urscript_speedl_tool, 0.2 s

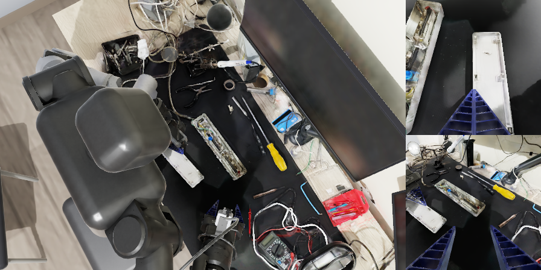R 76 1314 111, 20 50 84, 97 0 -23, 58. L -75 1442 306, 44 74 -51, -74 -2 -67, 2. Camera 1471, 0 97 25, 100 0 0

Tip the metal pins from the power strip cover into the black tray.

speedl(in_tool([0.000, 0.000, 0.000, 0.00, 0.00, 0.00]), a=5) # right
rq_move(109) # right
speedl(in_tool([0.001, 0.005, 0.026, 0.00, 0.00, 0.00]), a=5) # left
rq_move(255) # left
